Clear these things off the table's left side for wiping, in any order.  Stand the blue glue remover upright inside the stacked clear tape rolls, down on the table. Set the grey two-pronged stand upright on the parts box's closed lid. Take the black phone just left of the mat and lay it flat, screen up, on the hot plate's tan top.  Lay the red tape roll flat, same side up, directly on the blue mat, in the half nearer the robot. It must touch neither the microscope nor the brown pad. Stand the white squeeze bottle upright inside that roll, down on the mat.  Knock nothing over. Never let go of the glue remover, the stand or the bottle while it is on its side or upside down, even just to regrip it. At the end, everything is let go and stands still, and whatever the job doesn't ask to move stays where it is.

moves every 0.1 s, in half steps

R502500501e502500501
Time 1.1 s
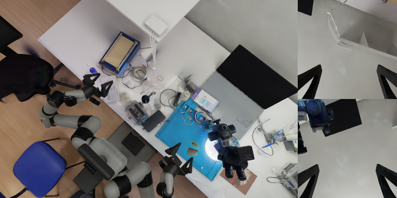C578 R542742245563537569438470573089e505786156 L445741334563537569422532554089e360786288

R505504504e504498501
R510506507497500503500e509498505
R516508509499498504500e515498506
R522506510499498504500e518498509
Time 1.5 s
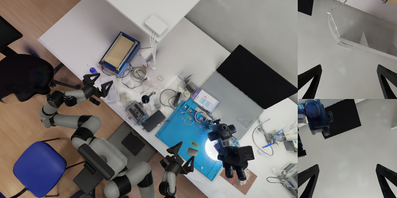C578 R544743247560539570438467572089e507786157 L445741334563537569422532554089e360786288

R525506513498498506500e522494510
R529508516498498508500e527492514
R532510519496498507500e529492514
R533512524494498507500e533490517
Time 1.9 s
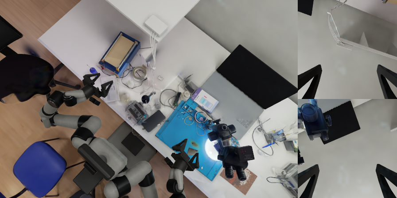C578 R549745250556542571439463570089e511786159 L445741334563537569422532554089e360786288

R534512528494498507500e534488518
R533516532493496509500e536486520
R532518534492496508500e537484523
R532520536490496507500e537482523
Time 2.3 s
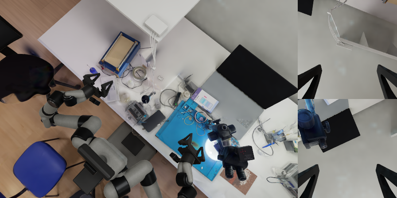C578 R557749257548550572440459569089e519784164 L445741334563537569422532554089e360786288

R526522540490494507500e537478523
R524526542487494509500e537476525
R519528543485492508500e536474527
R515528544484492506500e534472526
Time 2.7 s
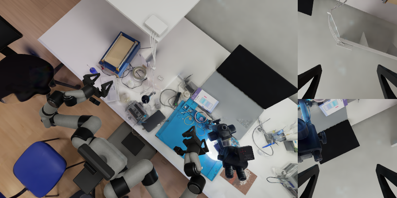C578 R561756267538560570439459568089e527780169 L445741334563537569422532554089e360786288

R511532543482494503500e532470526
R507536541481494503500e530470525
R504538538479492502500e528468525
R501538535479492500500e527466524
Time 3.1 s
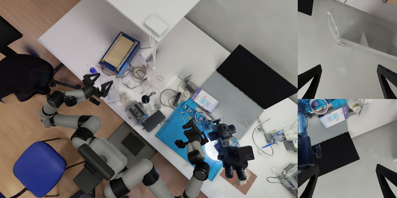C578 R561764275530570565438463569089e532776174 L445741334563537569422532554089e360786288

R496538530477492500500e523464521
R492542527475492499500e519464520
R494542521476494497500e517464519
R491542516476494495500e514466516
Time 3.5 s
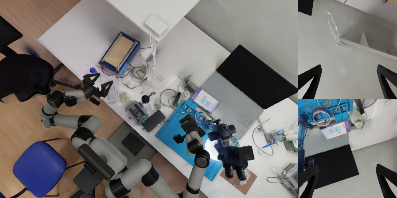C578 R558775283523581554434473570089e536769179 L445741334563537569422532554089e360786288

R491542510476494495500e511466513
R491540504478494496500e509466513
R492538500479494494500e507468510
R491538495479494494500e506470510
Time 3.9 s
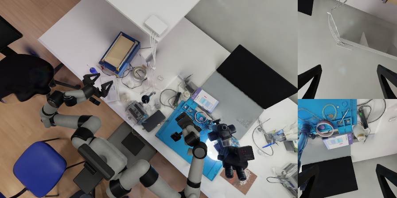C578 R554783285520587544430481569089e538764182 L445741334563537569422532554089e360786288

R492536492479494494500e504472509
R495532488479496492500e502474507
R496528486481496493500e501476504
R497524487485498494500e499478502
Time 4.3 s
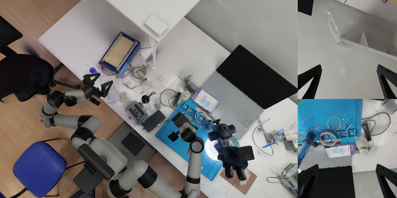C578 R550792283519593533427491568089e539759184 L445741334563537569422532554089e360786288

R502520486488498492500e500482500
R502518486490498493500e500486500
R503514488491500495500e500488500
R505508491493500496500e500490500
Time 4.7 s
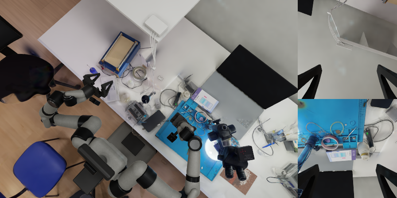C578 R549795282520594528426496567089e539757185 L445741334563537569422532554089e360786288

R508502492495500495500e499494498
R510500494
R508502494
R506502493
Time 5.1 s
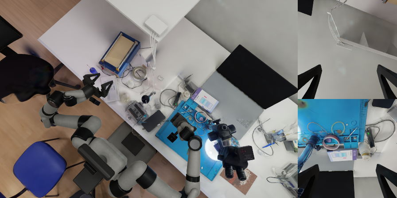C578 R550795282521594527426497567089e539756185 L445741334563537569422532554089e360786288

R506504493
R504502495
R503502497
hold
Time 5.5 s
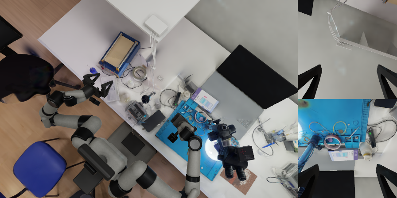C578 R550795281522594526426499567089e539756185 L445741334563537569422532554089e360786288

hold
hold
R512520510500504500495
R526540520500508500495
R544570537501512504487
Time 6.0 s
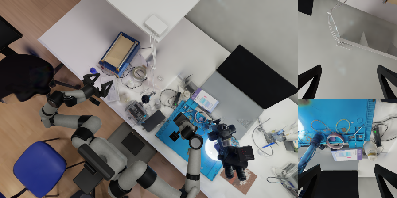C578 R555800283525594525429501570082e540760188 L445741334563537569422532554089e360786288

R554588546500514506489e506556552
R556596551500516506484e504554561
R555586557503516505490
R557576564505516504484
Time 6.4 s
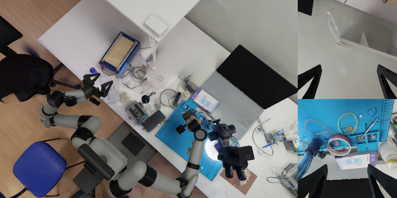C578 R570820291527595519438502578059e540772199 L445741334563537569422532554089e360786288

R549586561503514505490
R539574554505512505488
R530560548505510505494
R519538536503506505494e491512547
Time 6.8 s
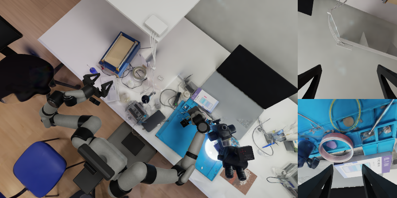C578 R579836299526595516446501584044e537781212 L445741334563537569422532554089e360786288

R509524527503502505500
R504500522
R498496514
R498496508
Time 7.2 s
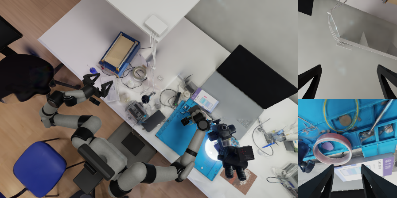C578 R580838301526595516446500584042e537782216 L445741334563537569422532554089e360786288

R498496508
R498496508
R498496508
R498496506
R499498504
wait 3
R506524508
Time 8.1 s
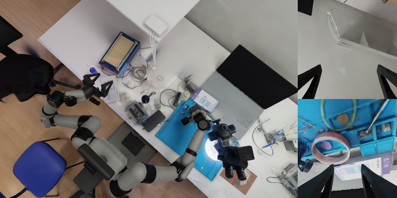C578 R580837302525595517446499584042e537782216 L445741334563537569422532554089e360786288

R513548514
R512562516
R507560519
R506546514
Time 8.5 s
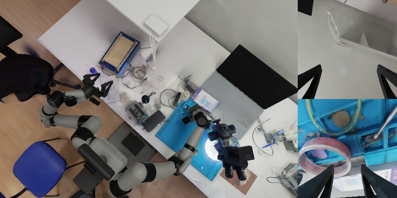C578 R584849305525595517446499584042e534784223 L445741334563537569422532554089e360786288

R503534511
R504512509502500499460
R501502504501500498460
R500500500500500500474
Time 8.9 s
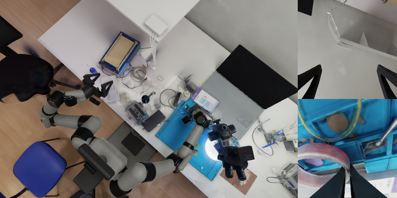C578 R584852306525595517445499584006e533785226 L445741334563537569422532554089e360786288

R500500500500500500494
hold
hold
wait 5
R486478504
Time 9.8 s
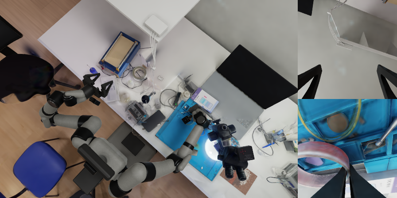C578 R583852306525595517445499584005e534785225 L445741334563537569422532554089e360786288

R472458511
R459446507
R455450490
R442476463
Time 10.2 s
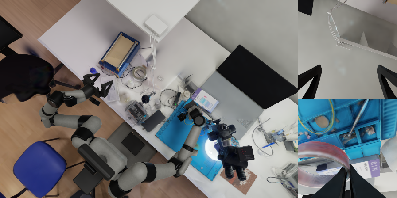C578 R574839309525595520445497583005e534786218 L445741334563537569422532554089e360786288

R433500442
R421516420494502500496
R413520411494502500496
R407520410
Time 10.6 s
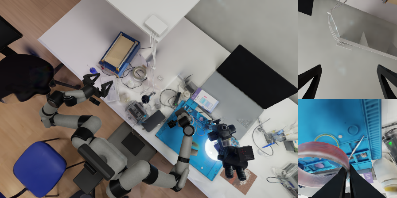C578 R559839298525595520445497583005e534790202 L445741334563537569422532554089e360786288

R407520408e495472397
R408520412e497456406
R415516416
R433518434
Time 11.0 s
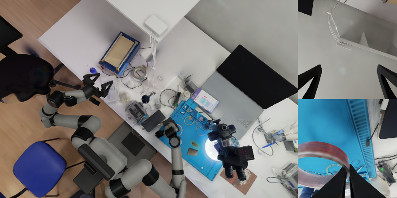C578 R537841281525595519445498584005e532784183 L445741334563537569422532554089e360786288

R445530443
R468542460e495480474
R475552470e496488484
R490542483
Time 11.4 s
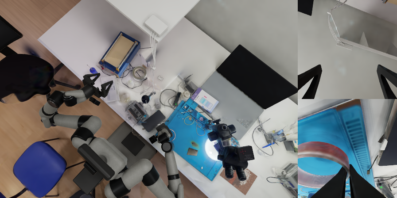C578 R529850274524595518445498583005e531783177 L445741334563537569422532554089e360786288

R505534489
R500532494
R495530495
R498516499e503494505
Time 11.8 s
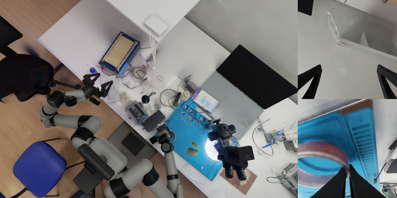C578 R530855273525595517445499584005e529785177 L445741334563537569422532554089e360786288

R498506499e507486504
R506498500
R505502497
R505502497
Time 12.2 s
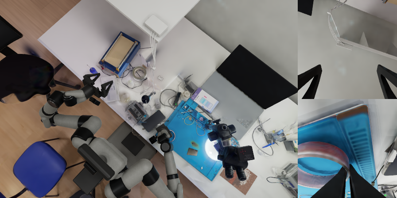C578 R529855274525595518445498584005e530784178 L445741334563537569422532554089e360786288

R505502495
R505502497
hold
hold
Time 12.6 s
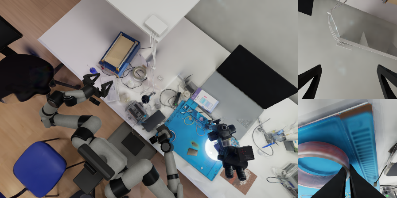C578 R530856273525595517445499584005e530783178 L445741334563537569422532554089e360786288

hold
hold
R500500500500500500522
R500500500500500500522
R500500500500500500516
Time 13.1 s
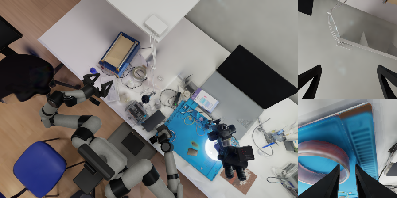C578 R530855273525595517445499584025e530783178 L445741334563537569422532554089e360786288

hold
hold
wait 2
R497474497
R495450495
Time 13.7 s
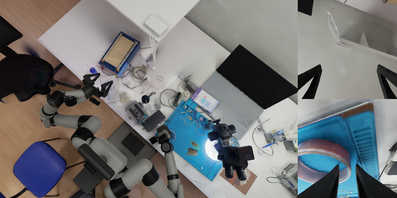C578 R529853273525595517446499584025e531780177 L445741334563537569422532554089e360786288

R502428484
R515422475501498498500
R538432454499490496516
R559434446502486494516
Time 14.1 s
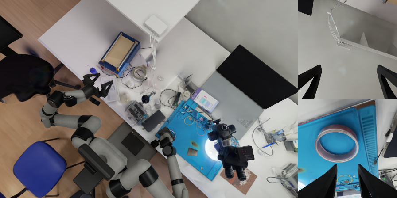C578 R533840267524595520442497582036e533757175 L445741334563537569422532554089e360786288

R576442430499484496523
R573452417496482499515
R578452414497484497521
R579452416497484497515
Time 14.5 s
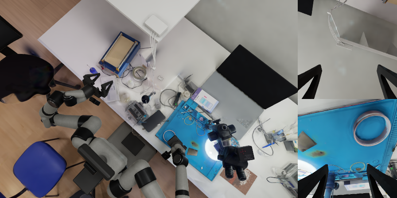C578 R545831254521595523433497574060e527734170 L445741334563537569422532554089e360786288

R567458429497486497517
R555466443497488497510e468466487
R532476461498492499508e478488488
R522482481501494498500
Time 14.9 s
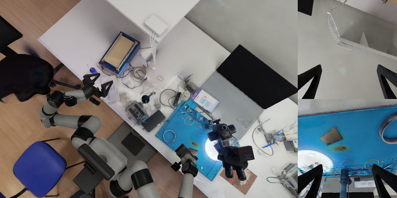C578 R558824240521595523428500569078e520724168 L445741334563537569422532554089e360786288

R507486506502494499500
R498498501
R497500503
R497500503
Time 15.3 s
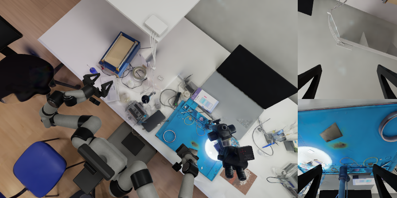C578 R558823240521595524426500568079e520724168 L445741334563537569422532554089e360786288

hold
hold
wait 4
L502500501e499500502
L503502503498502499500e501498504
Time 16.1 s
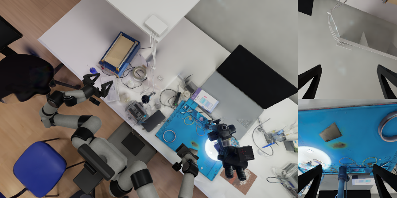C578 R558823241521595524426499567079e520724168 L445741334563537569422533554089e360786288

L509504507498504501500e504496509
L513506512495504503500e506494516
L517508515495506503500e506492522
L520508518495508503500e508492525
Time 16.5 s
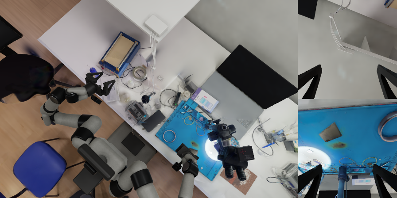C578 R558823241521595524426499567079e520724168 L449744336565541564424534555089e361785291

L523510521495508505500e509488527
L527510522493510504500e510484532
L531514521492510506500e511484534
L533518522492512506500e513482537
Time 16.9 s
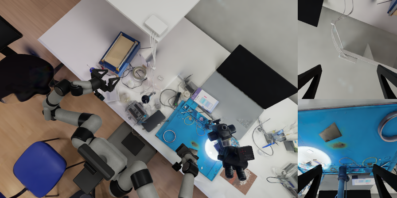C578 R558823241521595524426499567079e520724168 L455748341567548556426535558089e363783298

L538520521492512508500e515478537
L540524520489512509500e516474540
L541526518490514512500e516470540
L541530518490514514500e516468538
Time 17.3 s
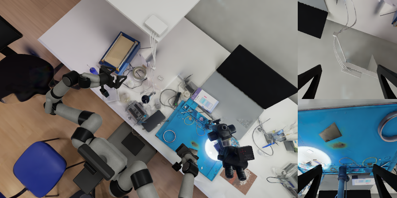C578 R558823241521595524426499567079e520724168 L463755344568558545429535561089e367778305

L539534515489512516500e518466538
L539536511491512516500e519464536
L535540510493512519500e518464532
L531544509490512520500e518460532
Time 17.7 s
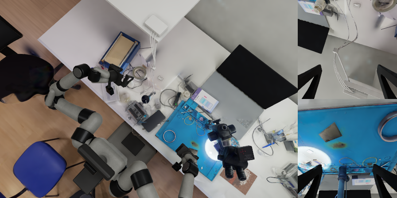C578 R558823241521595524426499567079e520724168 L471765346563571533430532564089e370772312

L528548506490510520500e517458528
L522548504492510521500e514458523
L515554500492510523500e515458521
L506552502494508523500e514456518
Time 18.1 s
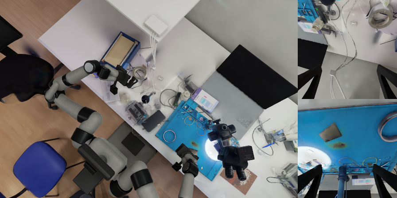C578 R558823241521595524426499567079e520724168 L475778346552583522430526567089e373764317

L498552499493508525500e513456514
L490554497493506525500e511456511
L484552498494504523500e509458507
L478550496494504523500e507458504
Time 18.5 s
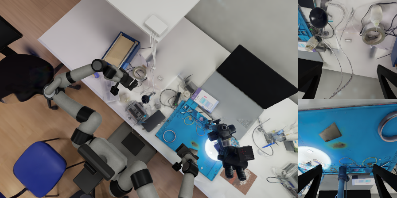C578 R558823241521595524426499567079e520724168 L473791344537592513429519568089e375756319

L470552496493502525500e506460502
L466544495495502524500e504462499
L462540496496502522500e503464497
L457538496496502522500e502466494
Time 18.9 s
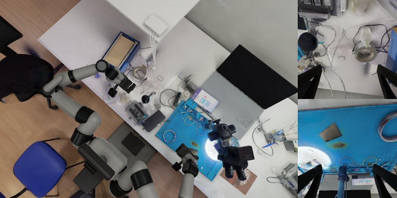C578 R558823241521595524426499567079e520724168 L466802342521598507428511568089e376749319

L458536495495500519500e500468494
L458530495497500518500e498470491
L460526495498500516500e498472491
L460524493496498513500e498476491
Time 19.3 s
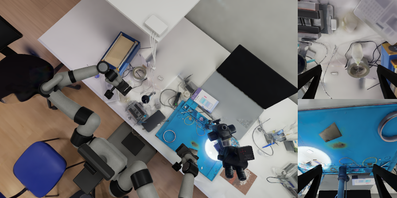C578 R558823241521595524426499567079e520724168 L457810339508600503427504568089e376744318

L466516497497498512500e496480493
L469516493497500512500e498484493
L475514493498500508500e499488496
L485502502501500504500e497490495
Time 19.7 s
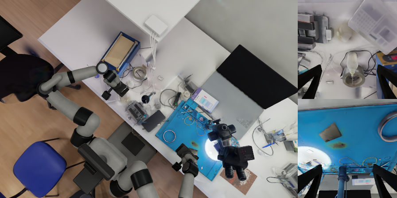C578 R558823241521595524426499567079e520724168 L451812338502600501426501567089e376741317

L487504501e499494498
L493506496e500498500
hold
hold
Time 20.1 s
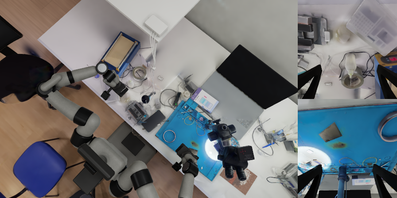C578 R558823241521595524426499567079e520724168 L450813338501600500426500567089e375739316

hold
hold
L505510504510496494500
L512520510520492487500
L519532514531486479493
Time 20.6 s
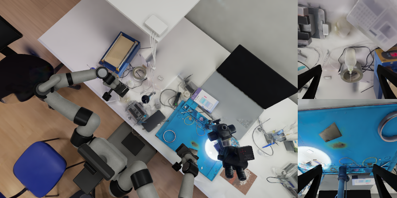C578 R558823241521595524426499567079e520724168 L452815339506600508424499565089e375736314

L519542520540480474493
L520546516541480472491
L520544518541480472495
L536524520541484472494
